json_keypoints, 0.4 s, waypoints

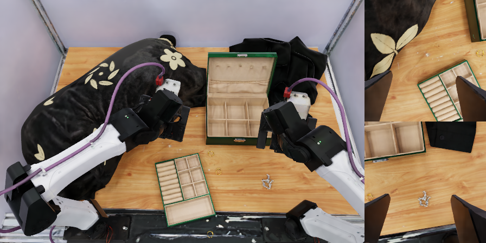R 213 -242 202, 64 -15 -75, -18 -98 5, 86. L 267 91 197, 67 -16 -72, -27 -96 -5, 86. Camera -147 11 952, 49 3 -87, 1 -100 -3
{"right": {"points": [135.4, -224.0, 291.6, 222.0, -189.7, 199.1, 203.4, -294.2, 204.0]}, "left": {"points": [185.9, 109.3, 284.1, 252.2, 39.5, 195.0, 281.2, 141.6, 199.8]}}

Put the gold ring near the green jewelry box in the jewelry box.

{"right": {"points": [117.2, -204.1, 279.7, 192.0, -193.7, 182.4, 182.6, -247.5, 184.9]}, "left": {"points": [208.8, 118.8, 303.8, 274.1, 49.5, 220.4, 305.3, 123.7, 222.1]}}
